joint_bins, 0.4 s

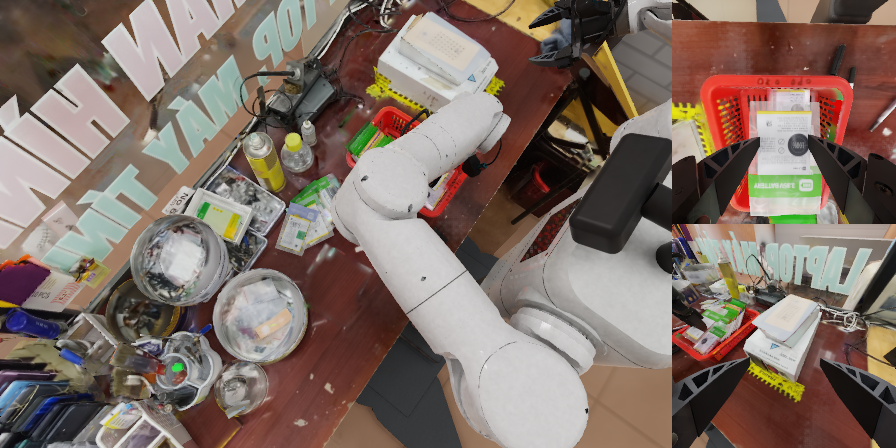R joints 9 38 -28 -92 50 -2 56, 258 -514 212, 70 41 -59, 51 -86 0, 89. L joints 0 -107 29 -83 -4 15 -62, 273 -165 100, 11 1 -99, -7 100 0, 68. Camera 189 290 1052, 18 -21 -96, -78 -62 -1

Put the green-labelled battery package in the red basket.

128 128 128 128 128 128 128 253 146 129 128 136 146 126 125 150
